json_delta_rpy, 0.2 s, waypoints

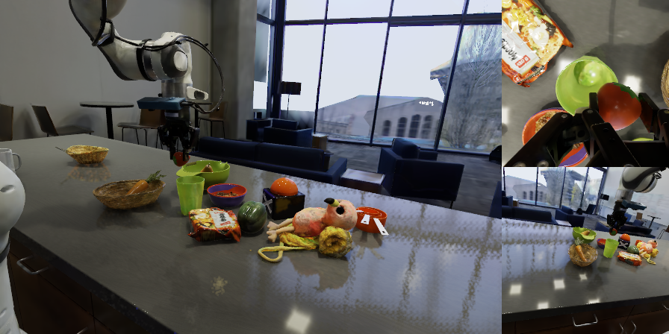R 561 92 182, -2 -3 -100, -4 100 -3, 44. Camera -123 -466 387, 88 41 -26, 43 -90 4

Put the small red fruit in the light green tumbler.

{"arm": {"position": {"x": 5.3, "y": -11.7, "z": 0.1}, "rotation": {"roll": 2.0, "pitch": -0.6, "yaw": 4.0}, "grip": 0.05}}
